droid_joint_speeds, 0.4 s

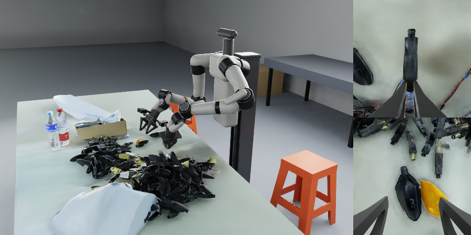R joints 9 10 -20 -129 6 76 5, 472 -61 90, 60 20 -77, 34 -94 2, 61. L joints -20 63 -36 -120 0 34 -60, 404 177 80, 1 -39 -92, -99 -12 4, 8. Camera 903 1706 830, -32 -88 -34, -94 34 0

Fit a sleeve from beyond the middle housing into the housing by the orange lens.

[-0.02, -0.04, -0.01, 0.04, -0.04, 0.01, -0.01, 0.32, -0.04, -0.02, -0.04, 0.02, -0.11, -0.12, -0.13, 1.00]
